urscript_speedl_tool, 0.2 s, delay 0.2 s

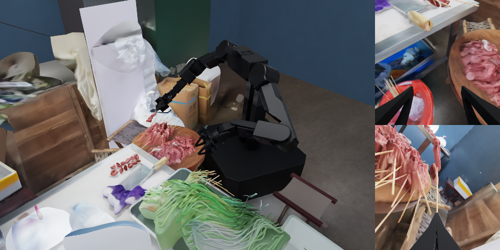R -221 1031 1701, -40 5 -92, -66 -71 25, 0. L 58 926 1131, -80 58 -15, -17 1 99, 67. Camera 1116, 0 56 83, 100 0 0

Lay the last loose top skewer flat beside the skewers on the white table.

speedl(in_tool([0.015, 0.012, 0.009, 0.00, 0.02, 0.00]), a=5) # right
rq_move(255) # right
speedl(in_tool([0.000, 0.000, 0.000, 0.00, 0.00, 0.00]), a=5) # left
rq_move(81) # left
